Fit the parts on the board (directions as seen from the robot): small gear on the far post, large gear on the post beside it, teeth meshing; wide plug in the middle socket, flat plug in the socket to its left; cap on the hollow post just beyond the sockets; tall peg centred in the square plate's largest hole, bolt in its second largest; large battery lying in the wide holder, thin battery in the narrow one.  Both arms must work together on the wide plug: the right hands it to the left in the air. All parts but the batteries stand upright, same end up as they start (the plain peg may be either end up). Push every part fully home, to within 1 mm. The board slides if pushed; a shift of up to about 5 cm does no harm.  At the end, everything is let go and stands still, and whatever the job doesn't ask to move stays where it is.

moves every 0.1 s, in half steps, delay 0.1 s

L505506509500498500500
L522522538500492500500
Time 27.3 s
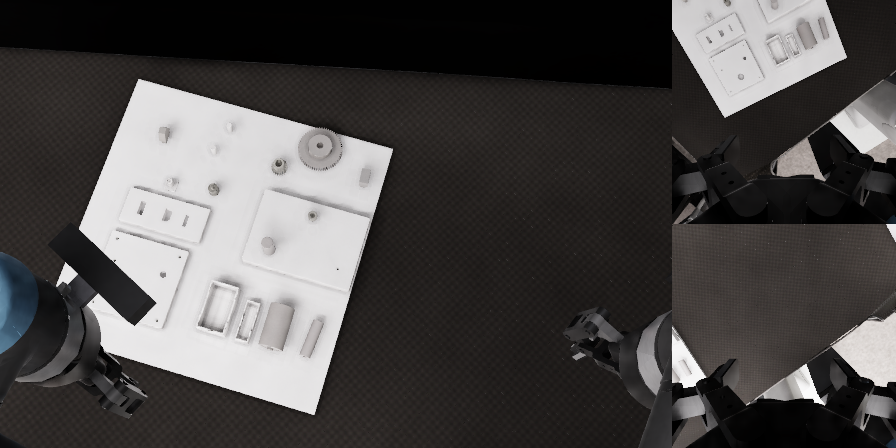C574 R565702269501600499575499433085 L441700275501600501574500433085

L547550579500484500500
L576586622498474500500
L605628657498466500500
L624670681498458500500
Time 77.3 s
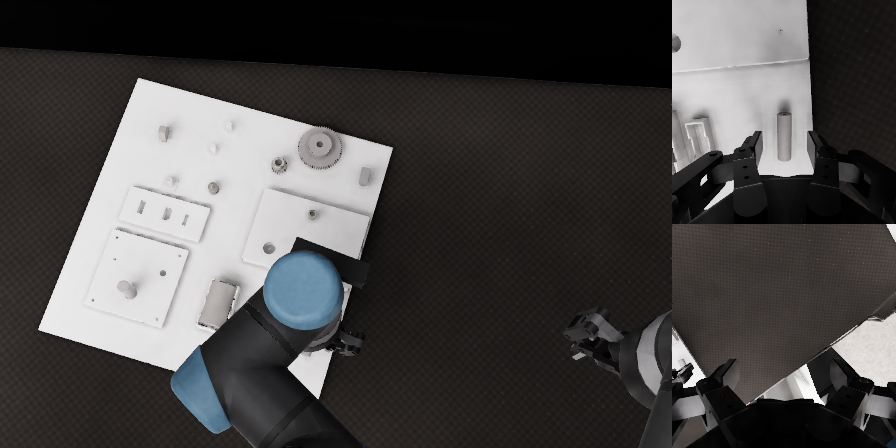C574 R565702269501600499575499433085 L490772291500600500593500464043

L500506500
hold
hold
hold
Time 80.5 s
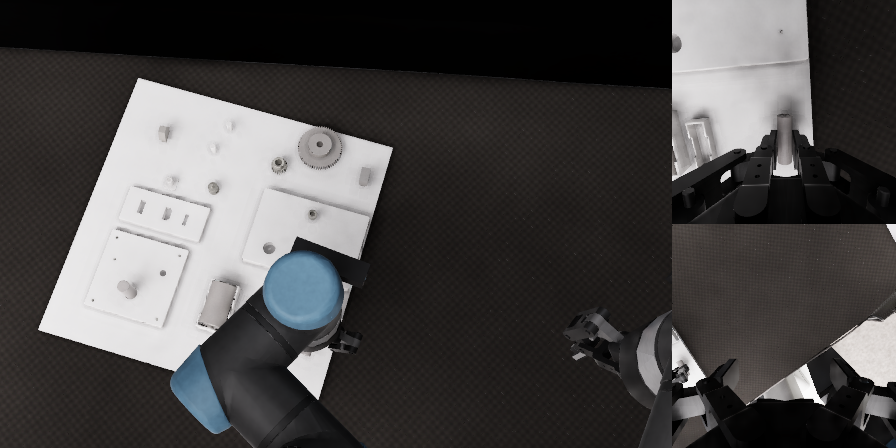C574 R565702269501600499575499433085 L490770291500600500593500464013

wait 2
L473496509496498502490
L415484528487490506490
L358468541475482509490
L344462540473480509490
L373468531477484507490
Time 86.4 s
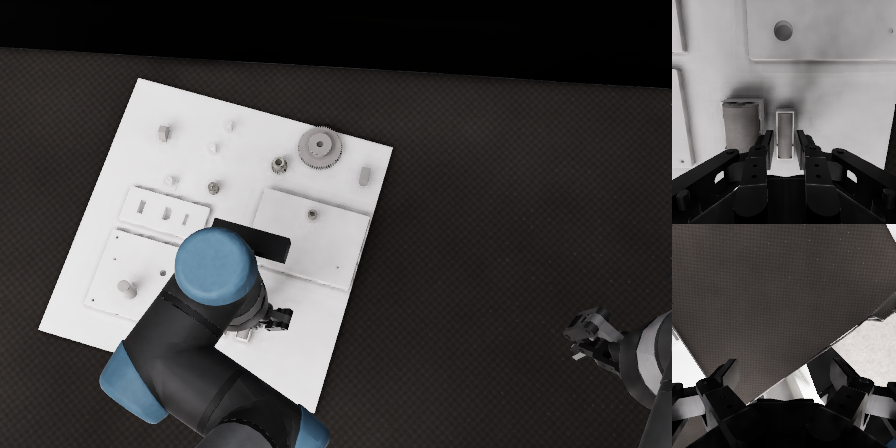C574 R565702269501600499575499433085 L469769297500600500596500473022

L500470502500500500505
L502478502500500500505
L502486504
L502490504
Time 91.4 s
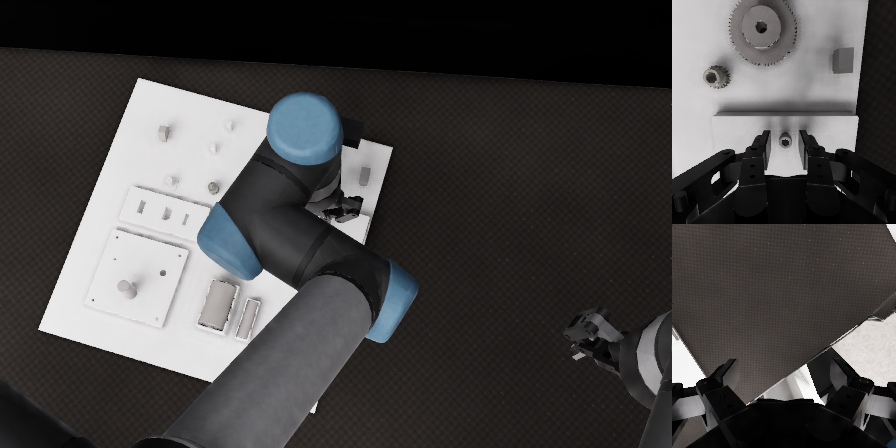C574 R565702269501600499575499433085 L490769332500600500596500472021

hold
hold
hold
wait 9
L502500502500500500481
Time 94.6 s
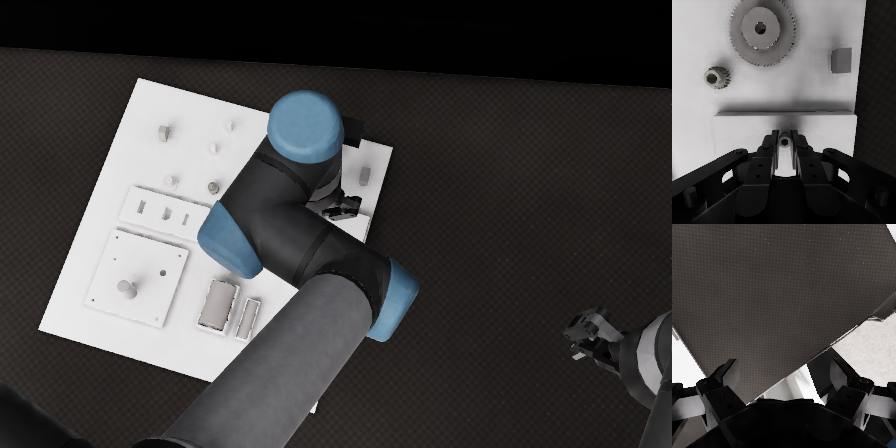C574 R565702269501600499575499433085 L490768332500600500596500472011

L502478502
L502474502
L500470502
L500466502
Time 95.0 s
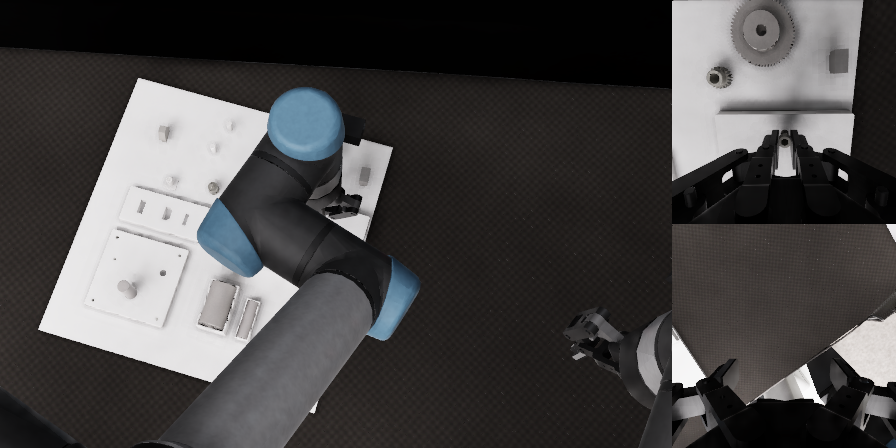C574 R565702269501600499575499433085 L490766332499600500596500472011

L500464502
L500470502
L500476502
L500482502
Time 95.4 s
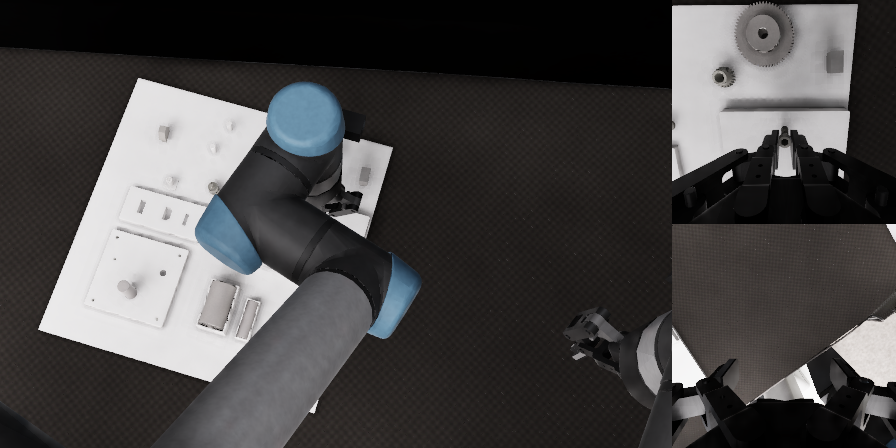C574 R565702269501600499575499433085 L490763332499600500596500472011

L500486502
L500490502
L500494502
hold
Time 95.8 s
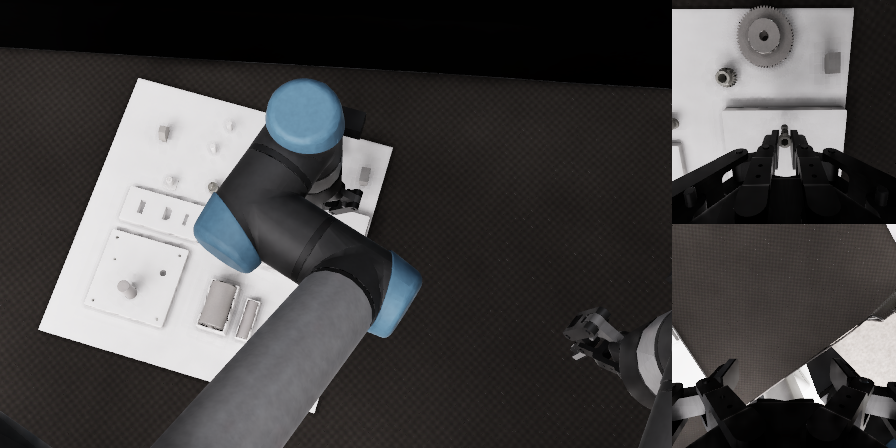C574 R565702269501600499575499433085 L490761332500600500596500472011

hold
hold
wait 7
L432506486496500502490
L286514442487500506490
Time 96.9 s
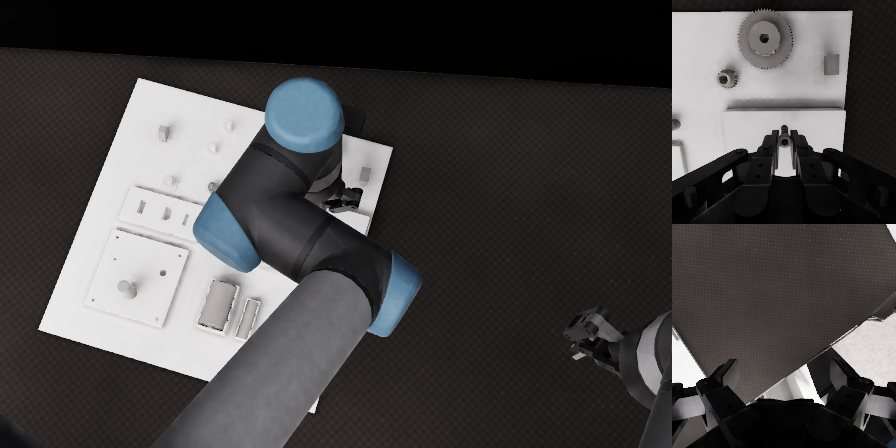C574 R565702269501600499575499433085 L490761332500600500596500472011

L290512442487500506490
L189518385479500506490
L255512399483500506490
L263514384480500504490
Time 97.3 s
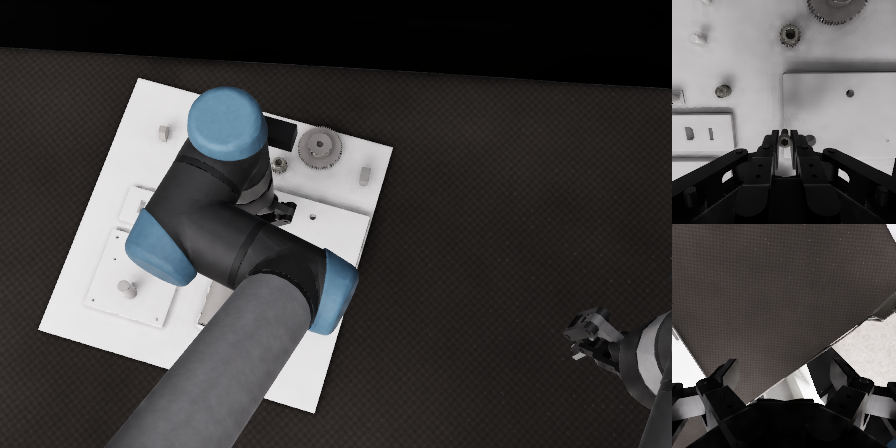C574 R565702269501600499575499433085 L460763324497600494596501472011

L337508412486500504490
L394506438490500501490
L441502462
L469500479
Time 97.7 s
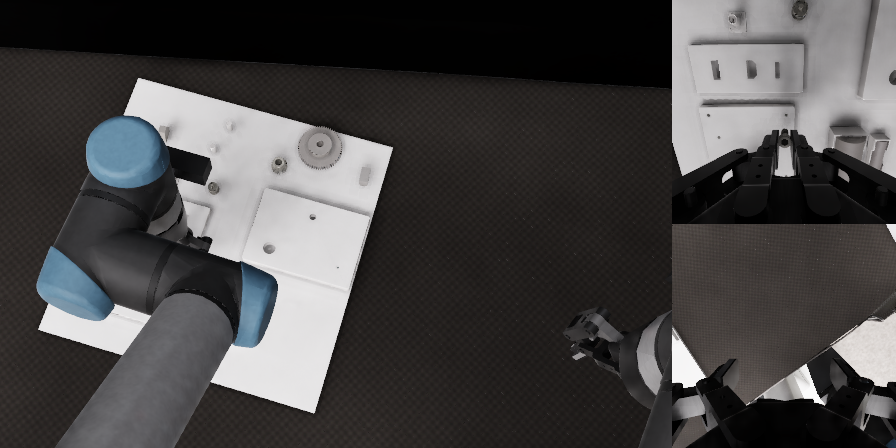C574 R565702269501600499575499433085 L441764314496599488596500472011

L485498490
L493498493
L498498496
hold
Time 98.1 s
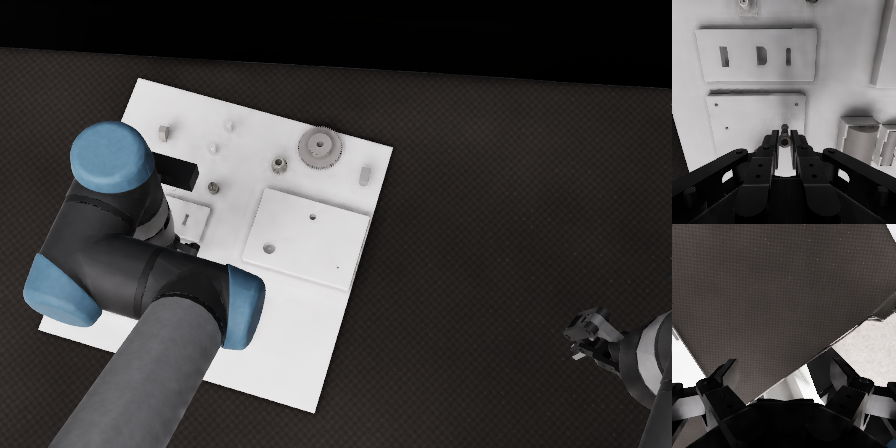C574 R565702269501600499575499433085 L440764313496599487596500472011

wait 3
L502504500
L502506500
L502508500
L502510500
L502510500
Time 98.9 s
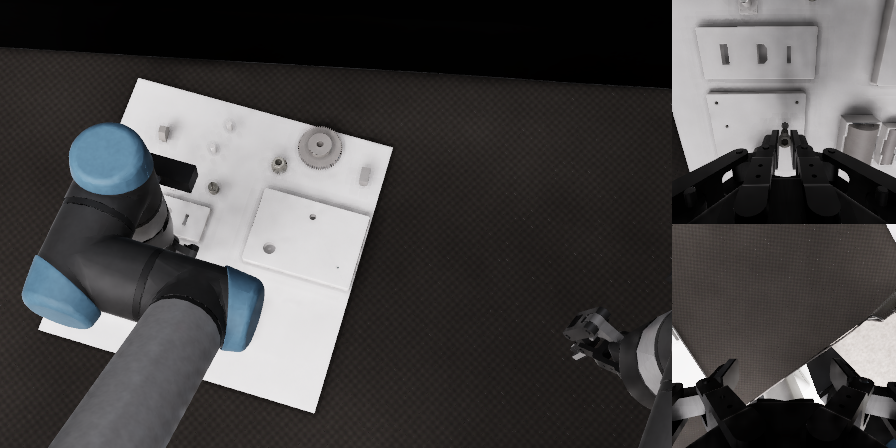C574 R565702269501600499575499433085 L440765313496599488596500472011

L502512500
L500512500
L500512500
L500512500
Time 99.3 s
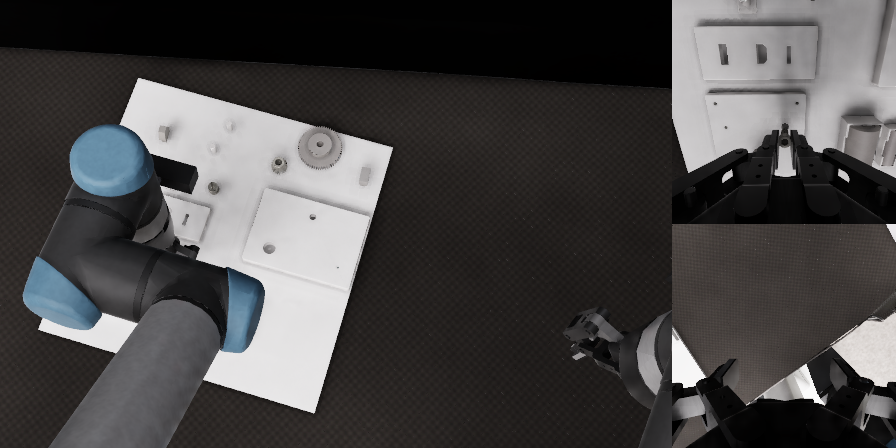C574 R565702269501600499575499433085 L440765313496599488596500472011

L500510500
L502510502
L502510502
L502510504
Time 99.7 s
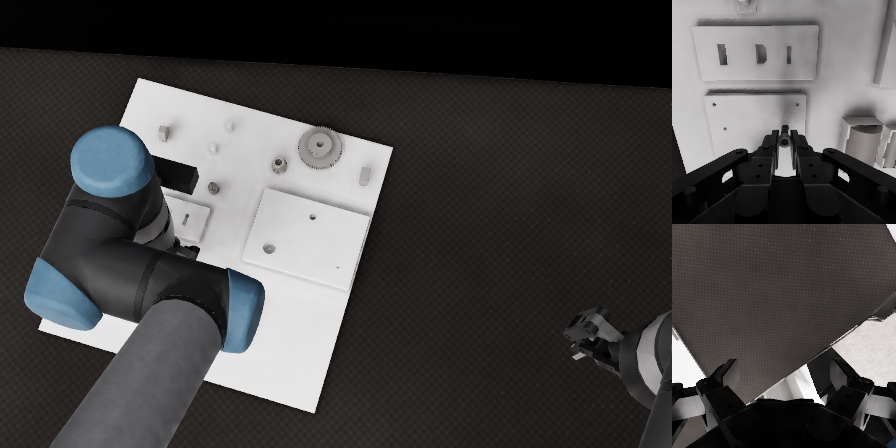C574 R565702269501600499575499433085 L440766313496599488596500472011

L502510504
L502508504502500500490
L502508504504500500490
L502508502508500499490
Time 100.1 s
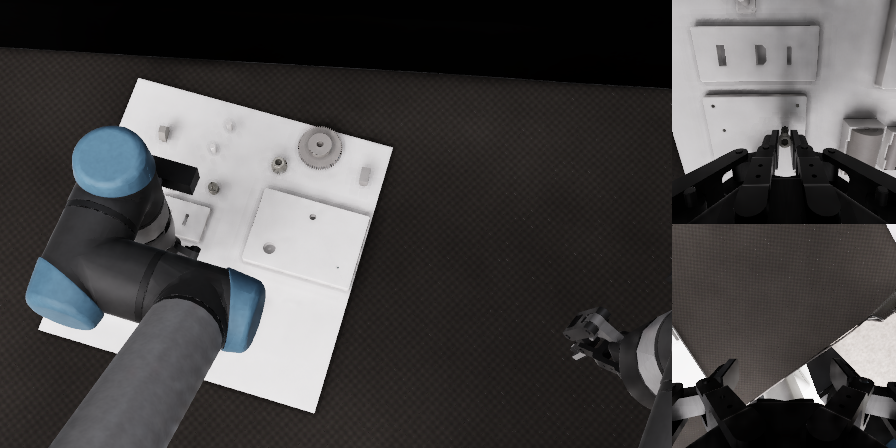C574 R565702269501600499575499433085 L440767313496599488596500472011

L500508500510500499490
L500506500508500499490
L500504500506500499490
hold
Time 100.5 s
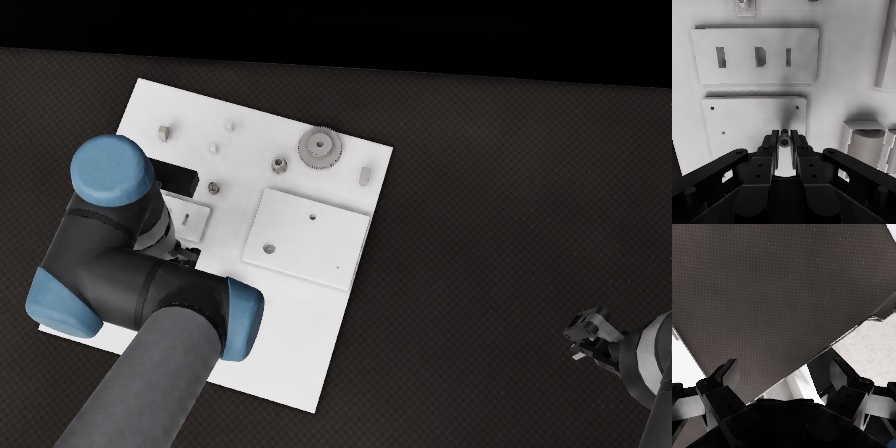C574 R565702269501600499575499433085 L440767313497600491596500472011

hold
hold
hold
hold
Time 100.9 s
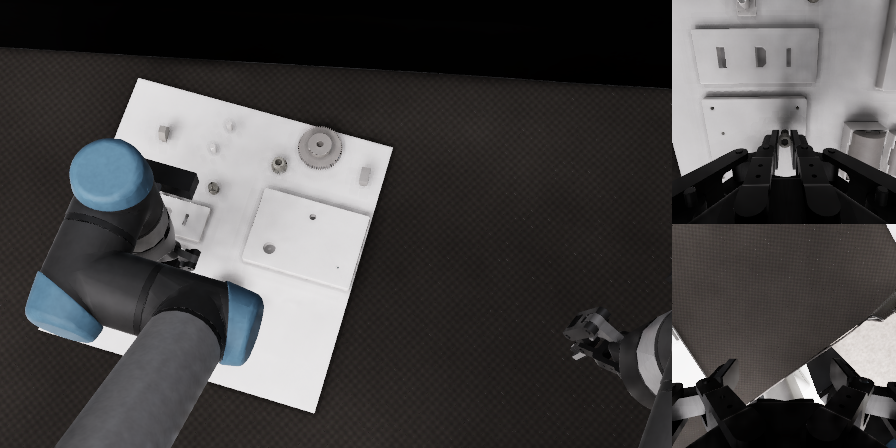C574 R565702269501600499575499433085 L440768313497600492596501472011

hold
L500502500506500497490
L500504498512500497490
L500506496515500494490
L498506496519500494490
L500504498515500494490
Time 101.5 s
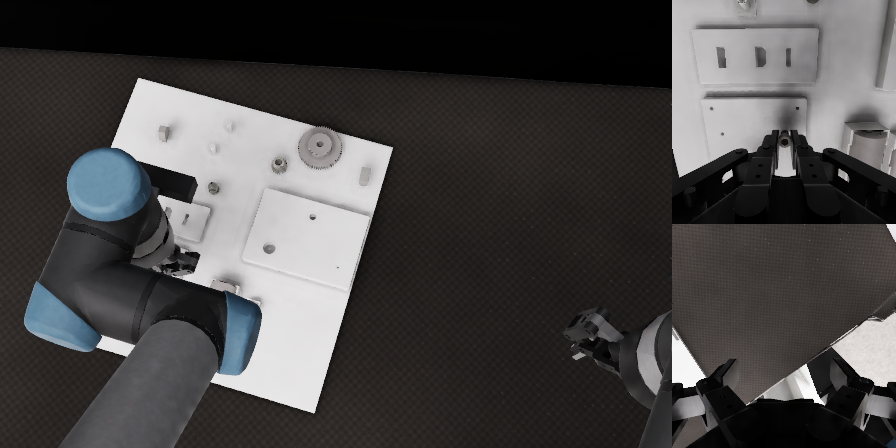C574 R565702269501600499575499433085 L440768313498600497596501472011

L500504498512500497490
L500502500506500497515
L500500500502500500515
L500498500502500500515
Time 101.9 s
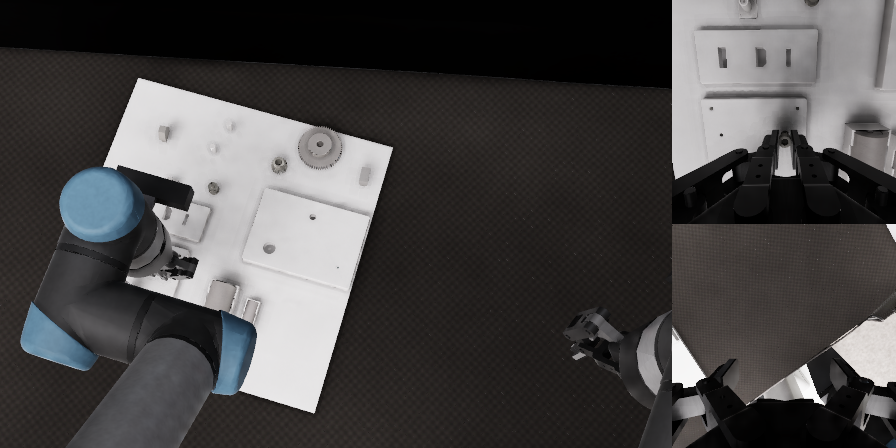C574 R565702269501600499575499433085 L440769313500600501596501472011

L500496500500500500515
L500488500500500500509
L500482500
L500478500
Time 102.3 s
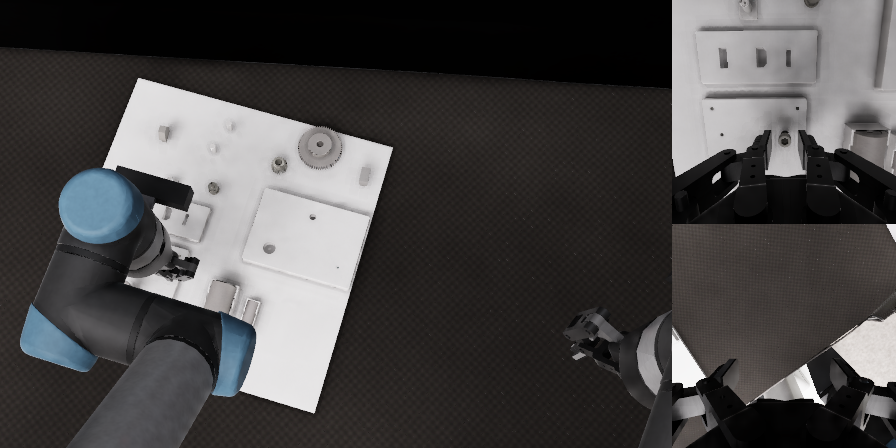C574 R565702269501600499575499433085 L440768313500600502596501472026

L500474500
L500478502
L500484502
L500488502
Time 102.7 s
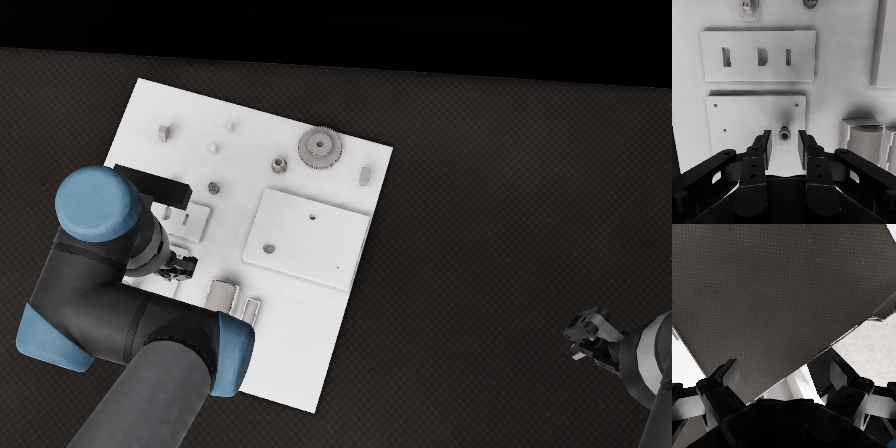C574 R565702269501600499575499433085 L440766312500600501596501472026

L500492502
L500494504
L500496504
hold
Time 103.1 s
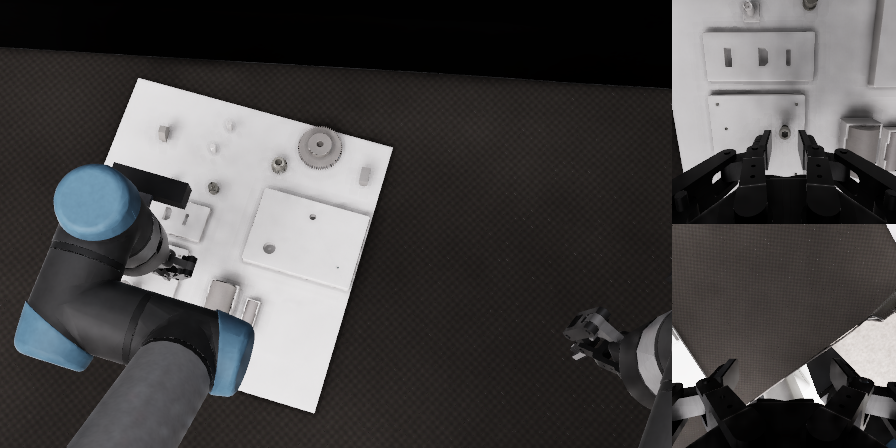C574 R565702269501600499575499433085 L440765313500600501596501472026

hold
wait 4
L501502510
L503498544500498500500
L506494590500494500500
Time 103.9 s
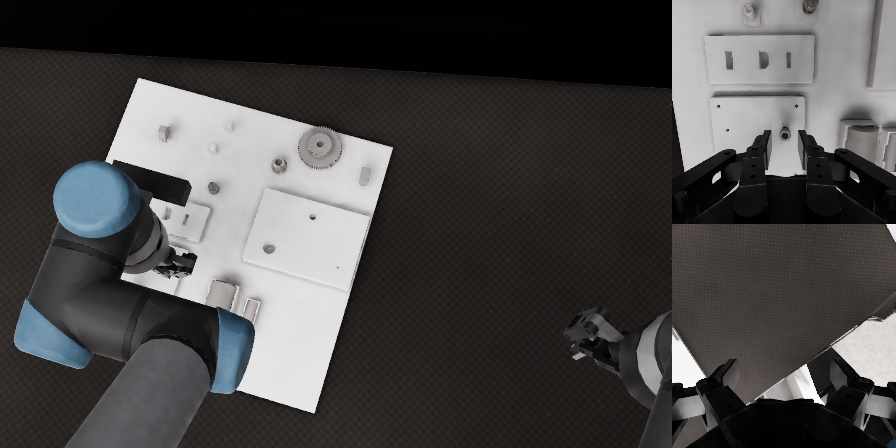C574 R565702269501600499575499433085 L440764314500600502596501472026

L506492642498492500500
L503492687498490500500
L499496716498488500500
L490502725498488500500
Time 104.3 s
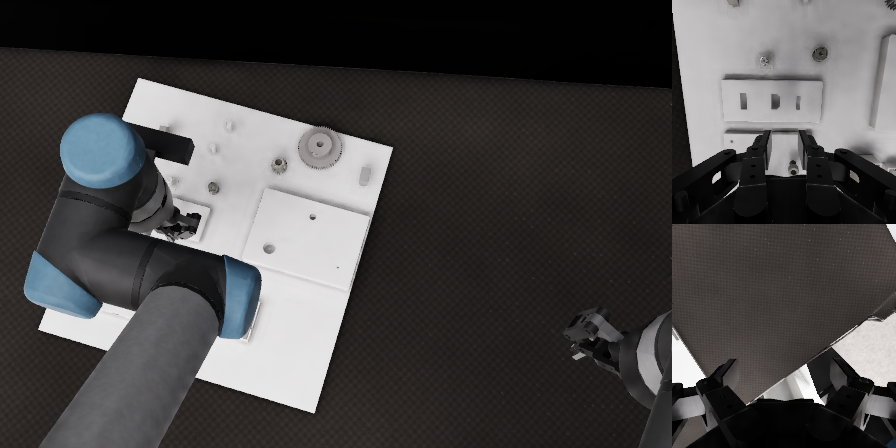C574 R565702269501600499575499433085 L441763332500600501597501475026

L485508715498488498500
L481512687498488498500
L482514643498492500500
L487512594498494500500
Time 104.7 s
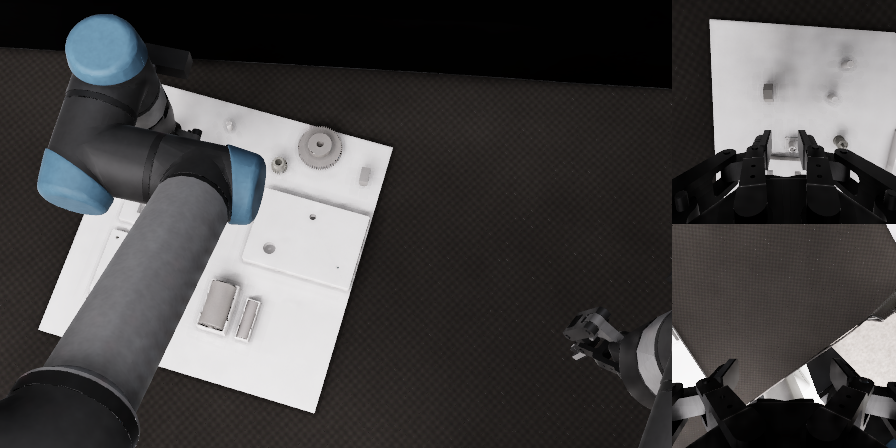C574 R565702269501600499575499433085 L439764357500600501598500480026

L490510553
L495506527
L497506510
L498504504
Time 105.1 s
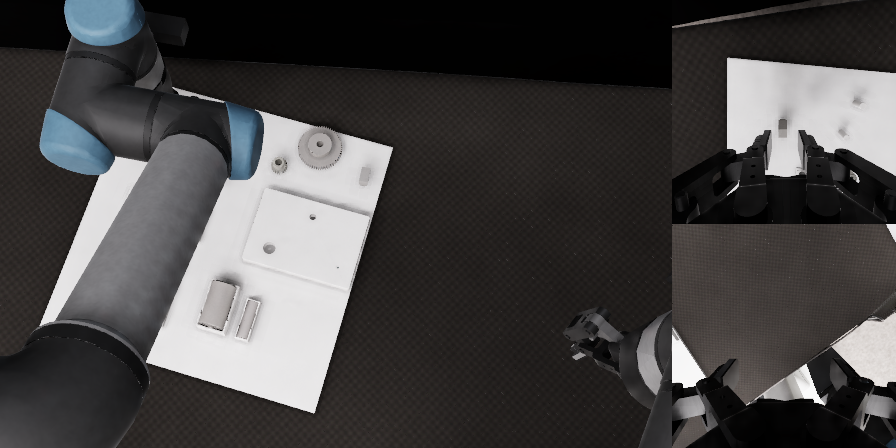C574 R565702269501600499575499433085 L438764363500600500598500481026

L498504502
hold
hold
hold
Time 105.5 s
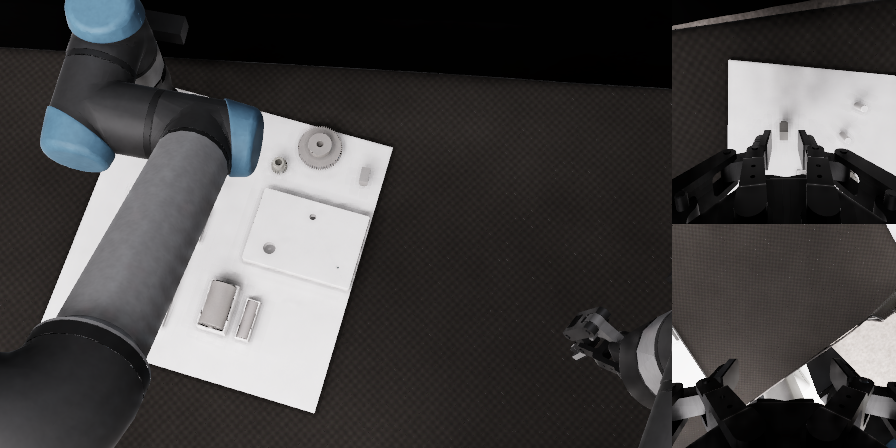C574 R565702269501600499575499433085 L438765363500600500598500481026

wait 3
L500510498
L500530498
L500540498
L498536498
L498528498
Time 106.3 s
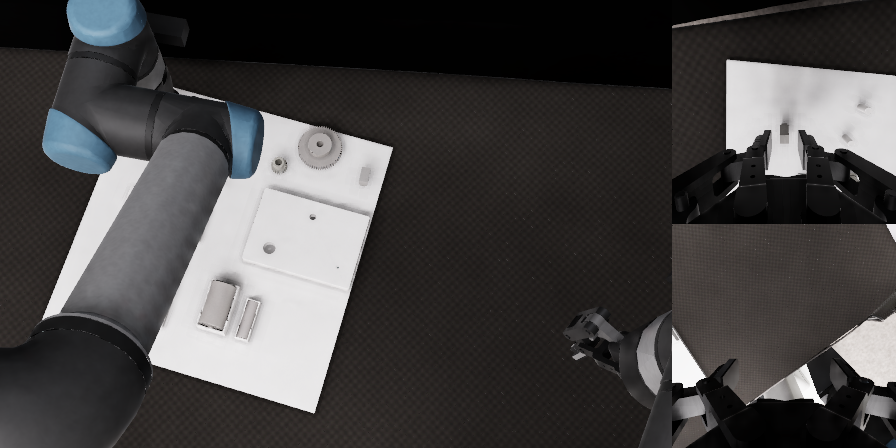C574 R565702269501600499575499433085 L438768364500600500598500481026

L500516498
L500510496
L500506496
L500504496
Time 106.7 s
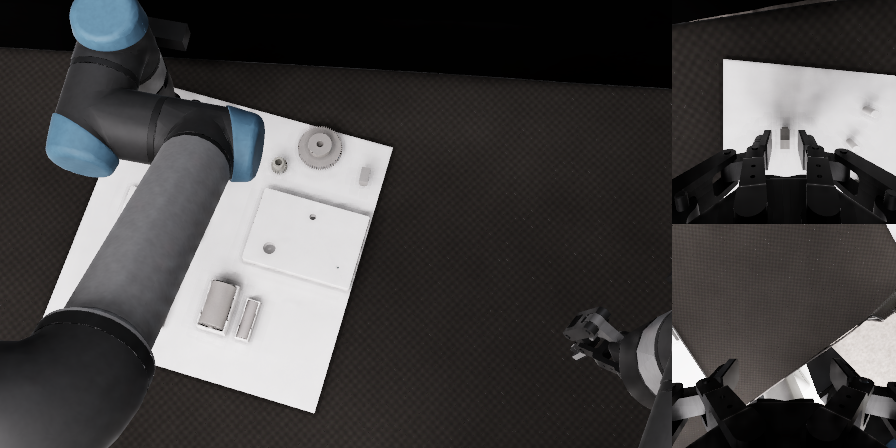C574 R565702269501600499575499433085 L438769364500600500598500481026

hold
hold
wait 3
L500498502500500500491
L500498502500500500491
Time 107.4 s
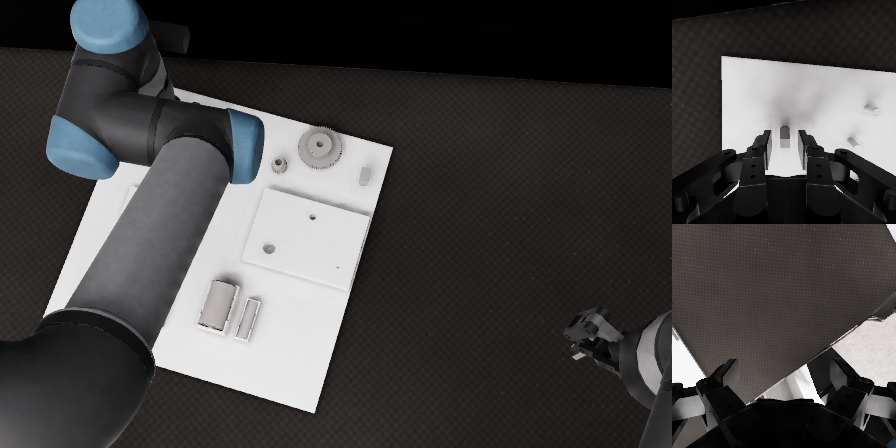C574 R565702269501600499575499433085 L438770363500600500598500481026

L500498502500500500491
hold
hold
hold
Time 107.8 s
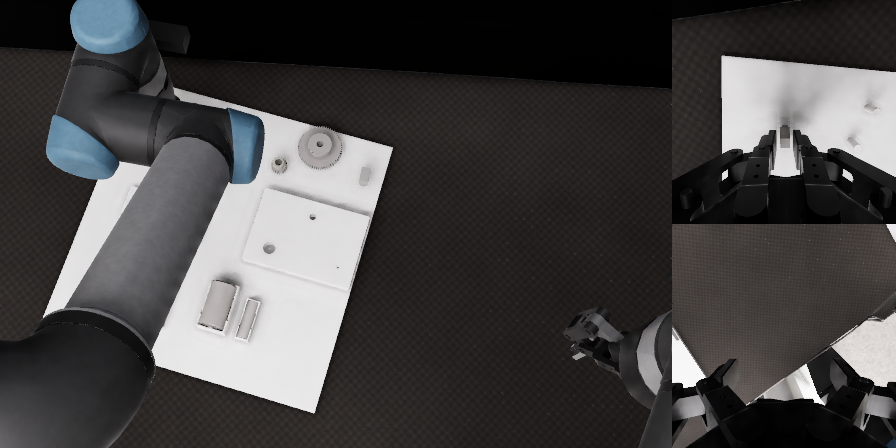C574 R565702269501600499575499433085 L438770363500600500598500481017

hold
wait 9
L500502500500500500483
L500500500500500500483
L500500500500500500483
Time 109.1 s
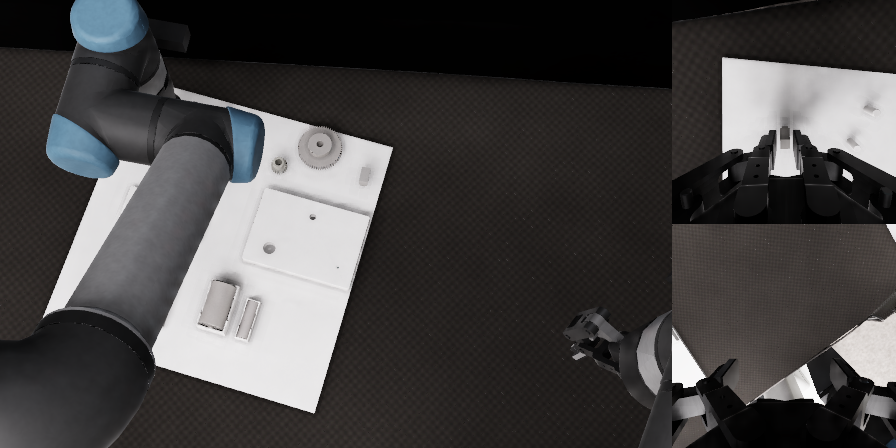C574 R565702269501600499575499433085 L438770363500600500598500481017

hold
L500500500500500500491
L500500500500500500491
L500500500500500500491
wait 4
L500490498
L500480498
L500480498
L500480500
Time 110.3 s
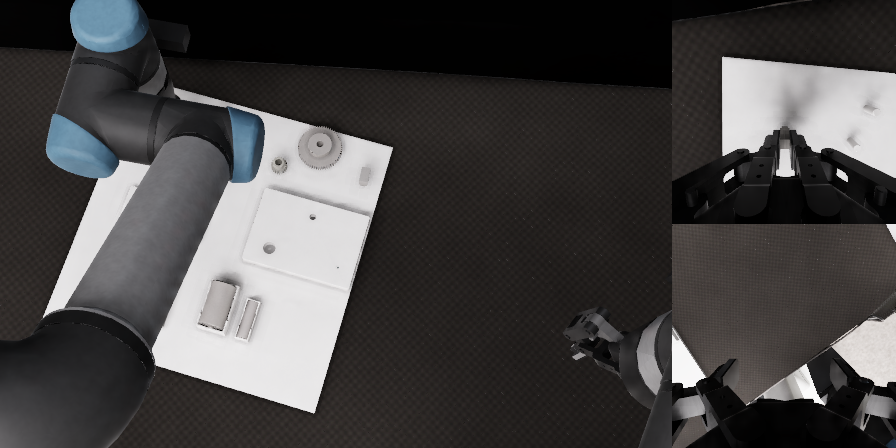C574 R565702269501600499575499433085 L438769363500600499598500481009

L500484502
L500486502
L500488502
L500490502
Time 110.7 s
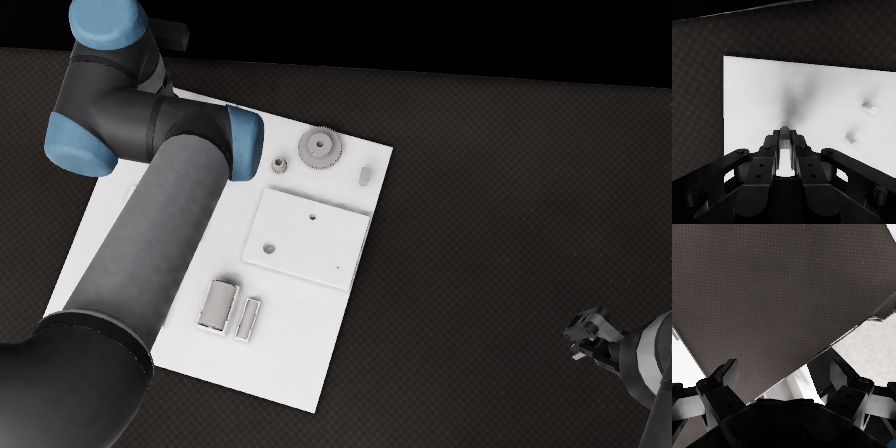C574 R565702269501600499575499433085 L438768363500600499598500481009

L500490502
L500492502
L500496502
hold
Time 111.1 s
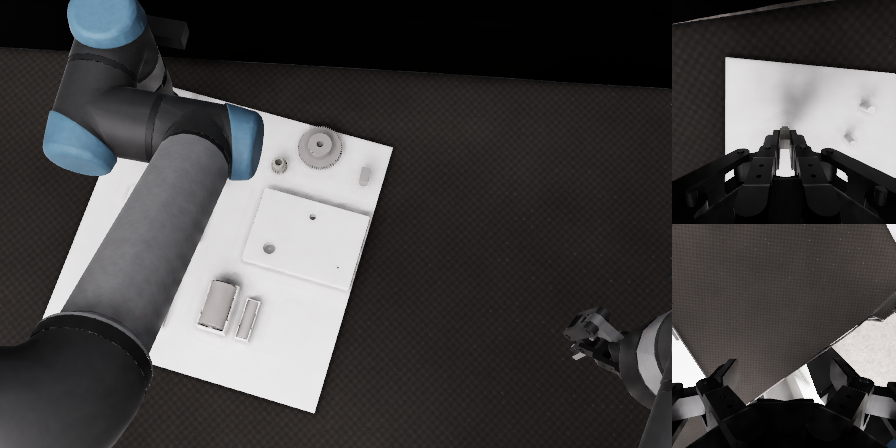C574 R565702269501600499575499433085 L438767363500600500598500481009

hold
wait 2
L484498446491506495491
L458490346472516485491
L448486293463522480491
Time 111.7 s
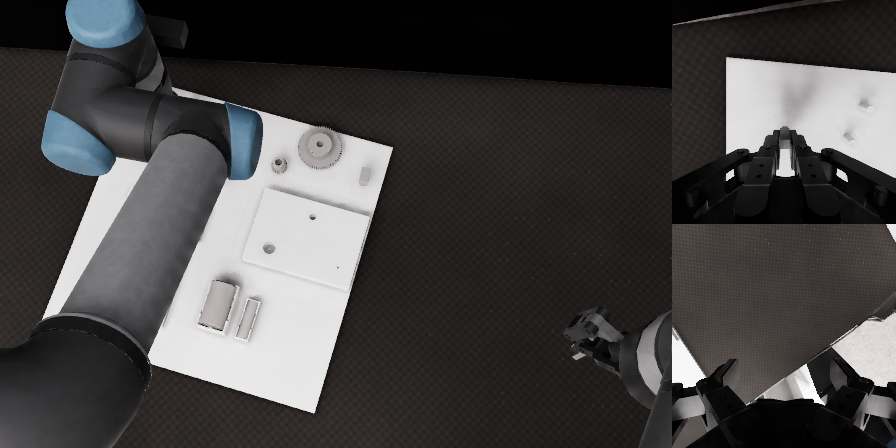C574 R565702269501600499575499433085 L437766360501600498598499480009

L454488314468518482491
L468492363476514487491
L483496419485508492491
L493500457492504497491
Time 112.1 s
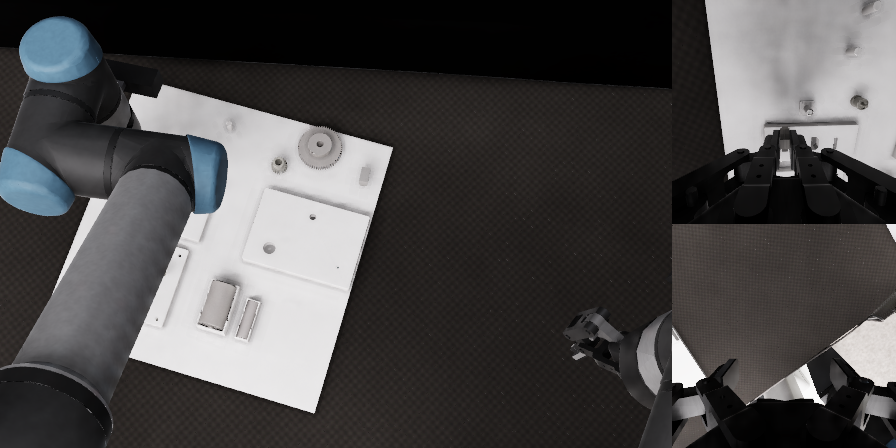C574 R565702269501600499575499433085 L431765340507599485596489473009

L497502476
L498504486
L499504492
L500502496
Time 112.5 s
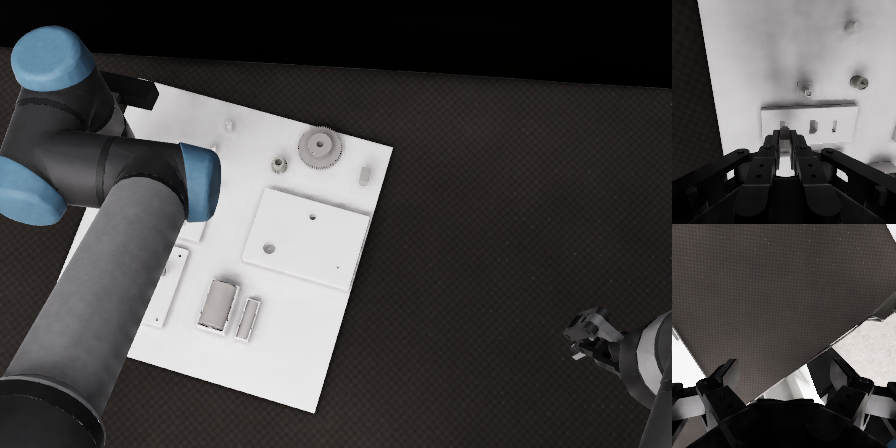C574 R565702269501600499575499433085 L431765337508598483595488473009

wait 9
L500502502
L500504502
L500508502
L500512500
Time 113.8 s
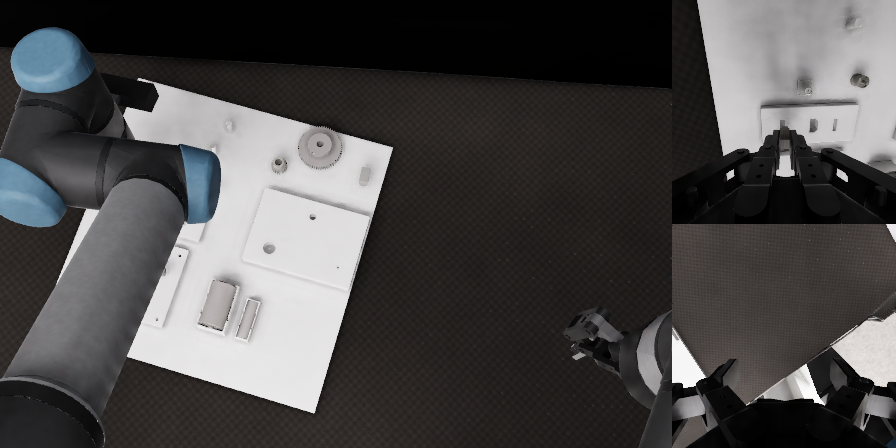C574 R565702269501600499575499433085 L431765337508598483596488473009

L500512500
L500514498
L500514498
L500514496
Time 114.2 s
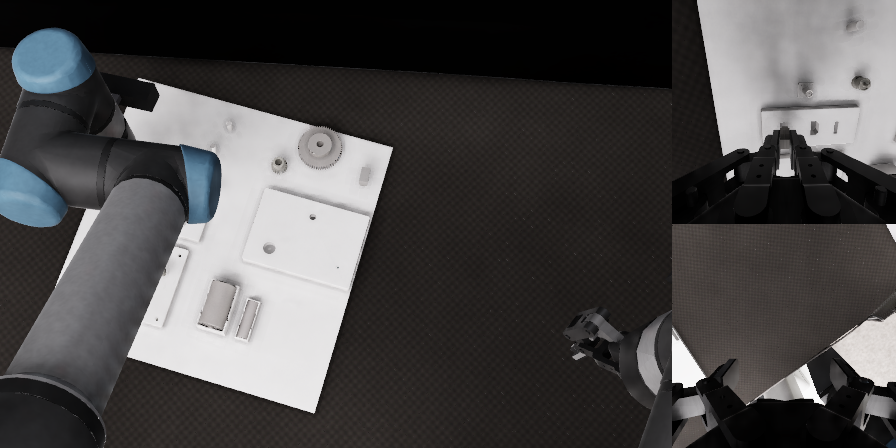C574 R565702269501600499575499433085 L431766338508598484596488473009

L500514496
L499514494
L499514494
L499514494
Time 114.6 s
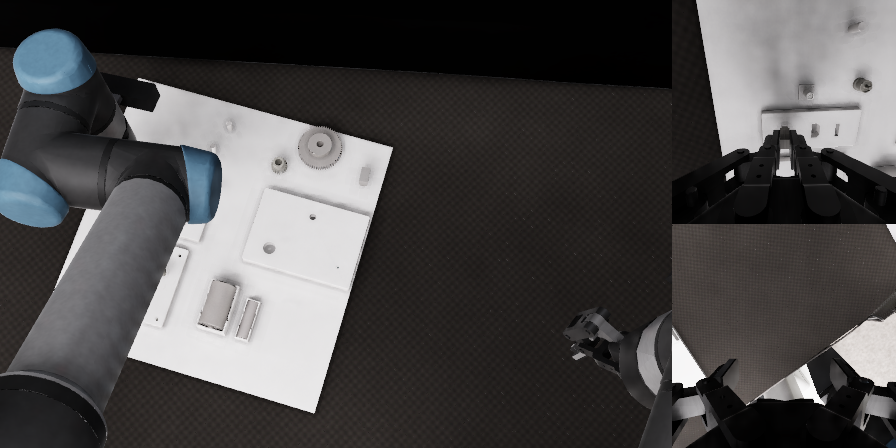C574 R565702269501600499575499433085 L431766338508598484596488473009

L500512496
L498512496
L498512496
L498510498500500500491
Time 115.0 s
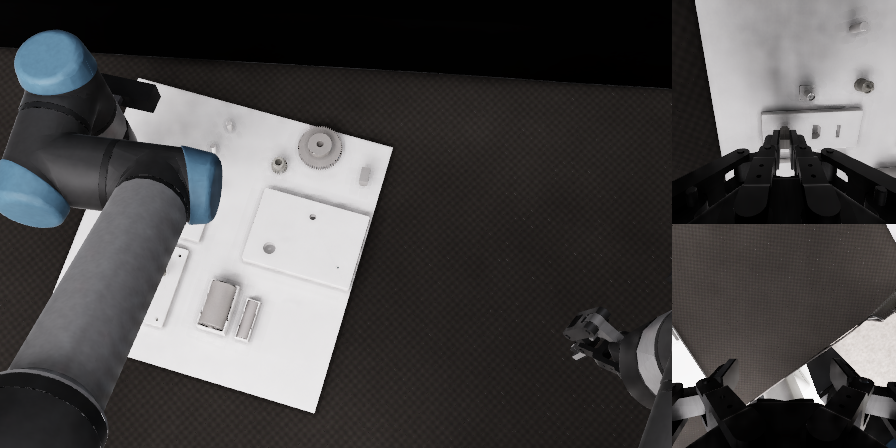C574 R565702269501600499575499433085 L431767338508598484596488473009

L498510498502500502491
L498510498506500503491
L497510494509500505491
L499510492513500507491
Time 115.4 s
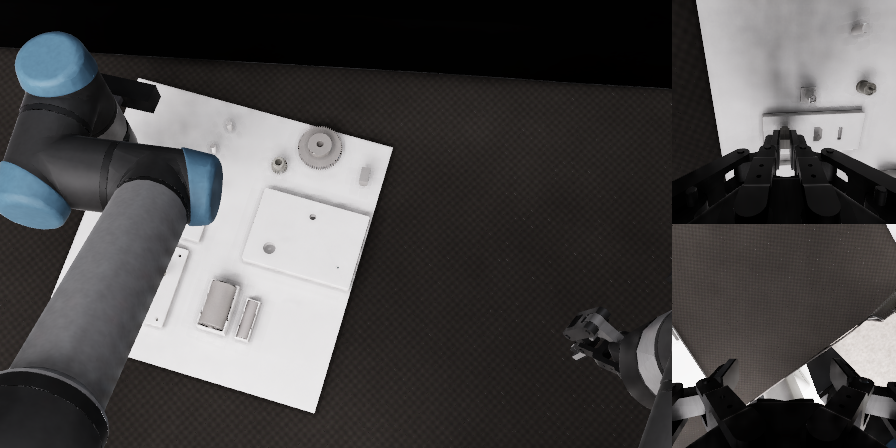C574 R565702269501600499575499433085 L431767338507599486596489473009

L501510492513500507491
L501510492511500507491
L501510492507500505491
L499510492
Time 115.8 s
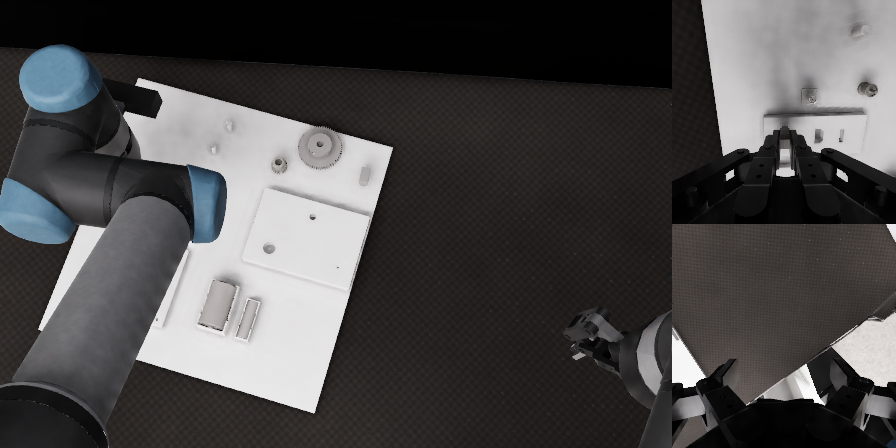C574 R565702269501600499575499433085 L431768338505600492596493472009

L499510492
L499510492
L499508492
L499508492
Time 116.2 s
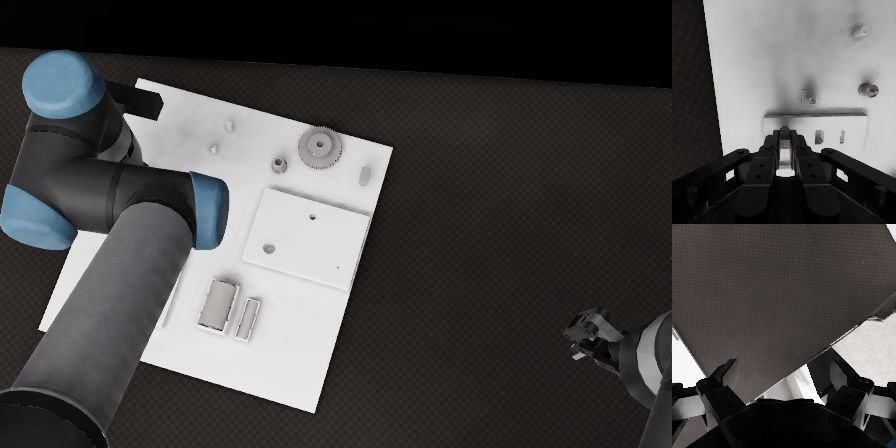C574 R565702269501600499575499433085 L431768338504600493596494472009

L499508492
L499508492
L499508492
L499508492
L499508492
L499508492
L499504492492500497491
L501492490483500494491
L501484490479500490491
L501486492481500492491
L499490494485500494491
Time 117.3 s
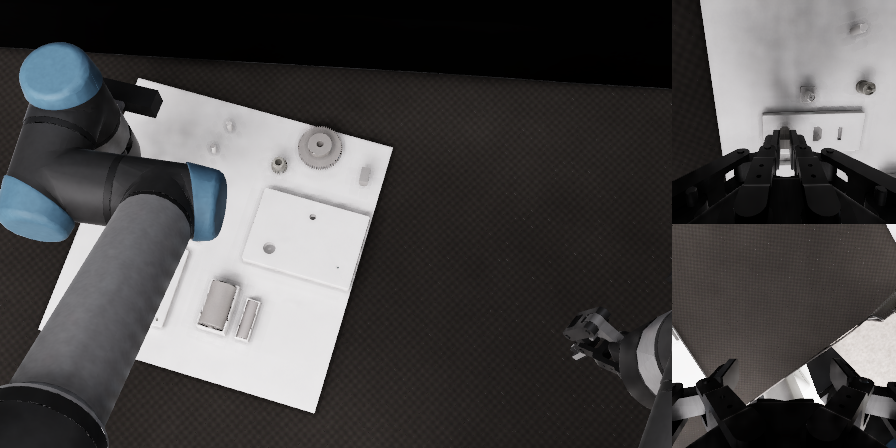C574 R565702269501600499575499433085 L431766338506599487596490473009

L499496494492500497491
L500500496
L500502496
L500504496
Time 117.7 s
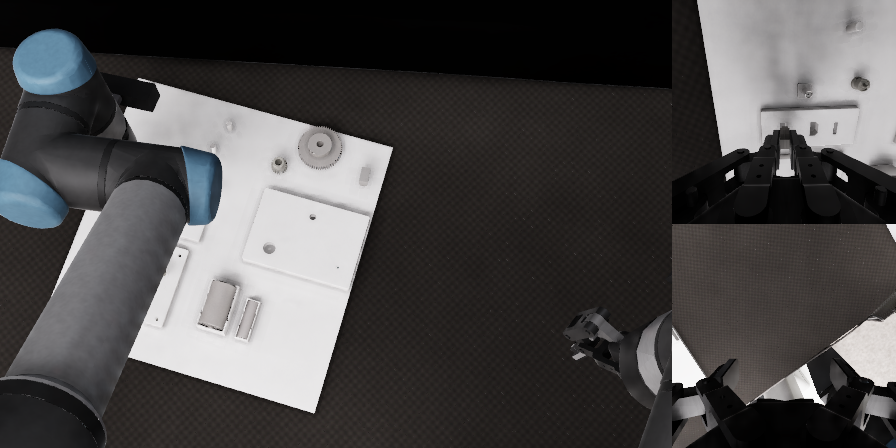C574 R565702269501600499575499433085 L431765337508598484596488473009

L500504496
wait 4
L500504498
L498506498
L498506498
L498508498
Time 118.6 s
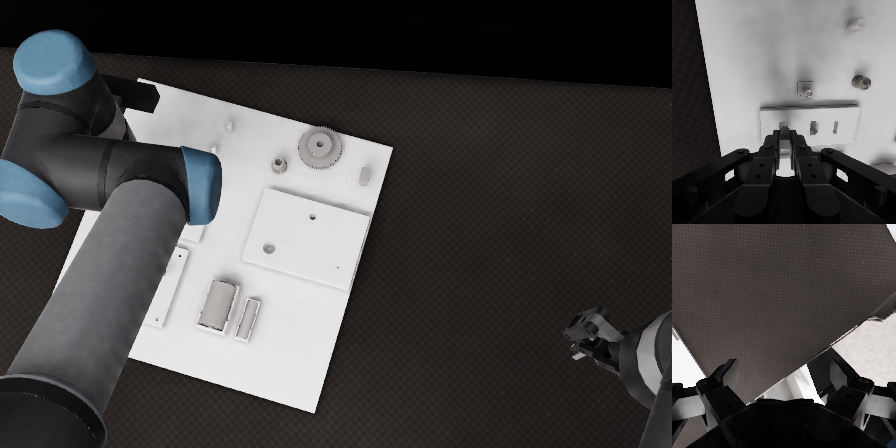C574 R565702269501600499575499433085 L431766337508598484596488473009

L500508498
L500508500
L500508500
L500508500
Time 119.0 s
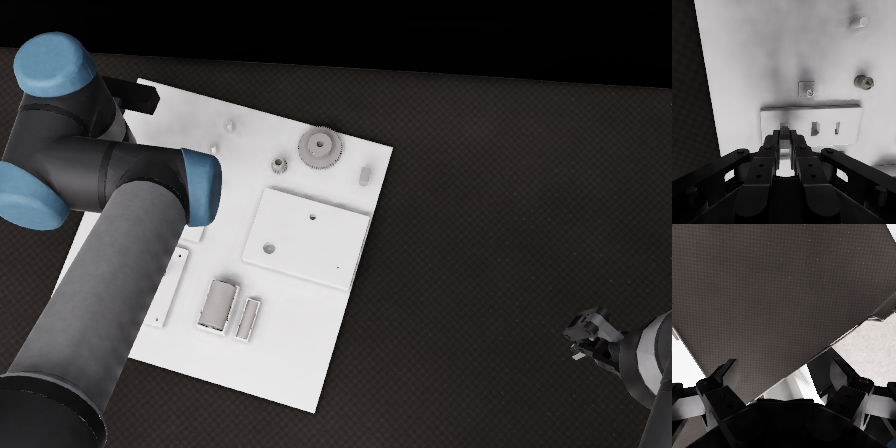C574 R565702269501600499575499433085 L431767337508598484596488473009

L500506500
L500506500
L498506502
L498504502
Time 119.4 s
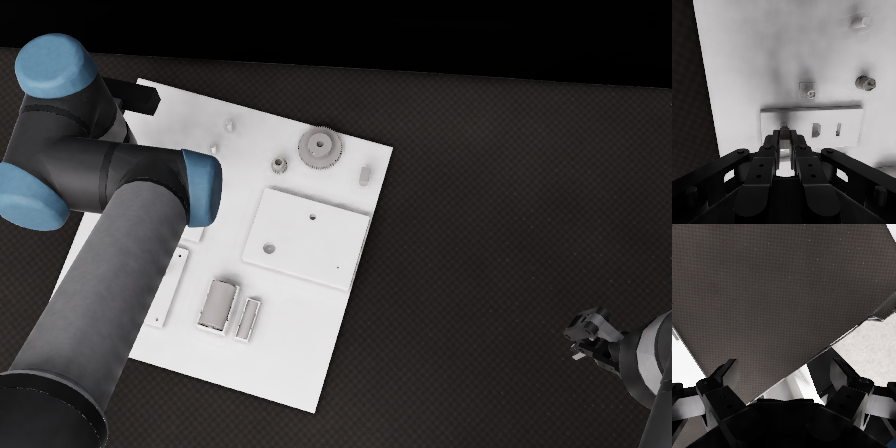C574 R565702269501600499575499433085 L431768337508598484596488473009

L496504504
L498504504
L498502504504500502491
L498504502508500503491
L500504502511500505491
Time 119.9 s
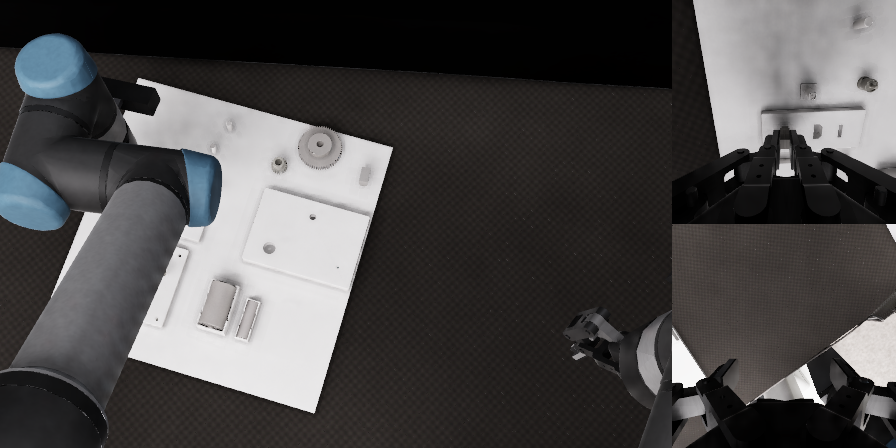C574 R565702269501600499575499433085 L431768337508598484596488473009

L500504500513500507491
L500502498515500508491
L500500500513500507491
L500498500511500505491
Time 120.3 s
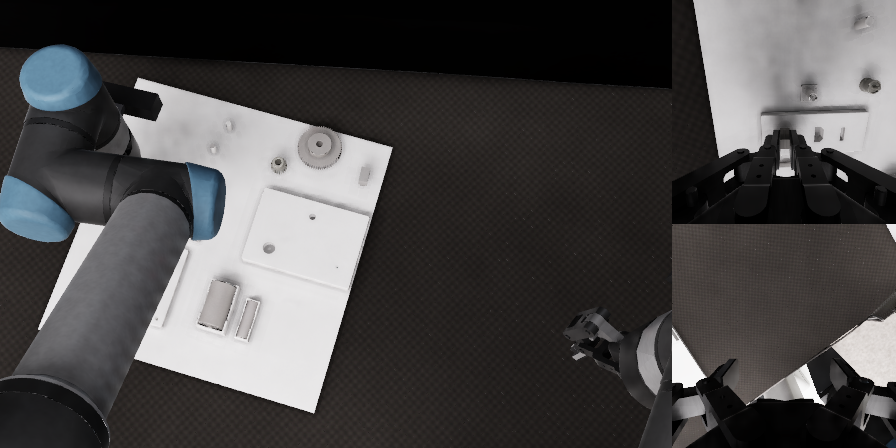C574 R565702269501600499575499433085 L431769337505599489596492473009

L500496500506500503491
L500496500
L500496500
L500496502
